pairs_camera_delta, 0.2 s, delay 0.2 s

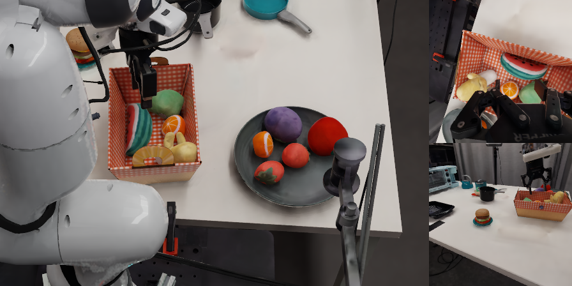R -146 -95 1268, -4 77 64, -35 -61 72, 67. Camera 1107, 0 -58 -81

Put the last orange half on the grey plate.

position x=+5 y=+5 z=-8 rotation rx=-6.2 ry=-28.6 rz=-37.4 grip=-1
